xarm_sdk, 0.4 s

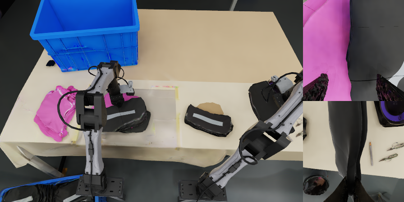R 315 -540 249, 20 -21 -96, 25 -93 25, 9. L 423 196 58, -9 -7 -99, -94 -33 11, 60. Camera -91 -5 914, 52 2 -85, 4 -100 0
right.set_servo_cartesian([315.0, -540.3, 249.4, 165.2, -7.9, 17.2])
right.set_gripper_position(80)
left.set_servo_cartesian([423.1, 196.3, 58.0, 173.6, -2.0, -70.4])
left.set_gripper_position(545)

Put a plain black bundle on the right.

right.set_servo_cartesian([315.0, -540.1, 249.5, 165.2, -7.9, 17.2])
right.set_gripper_position(0)
left.set_servo_cartesian([419.9, 202.3, 33.7, 169.4, 0.5, -71.4])
left.set_gripper_position(548)
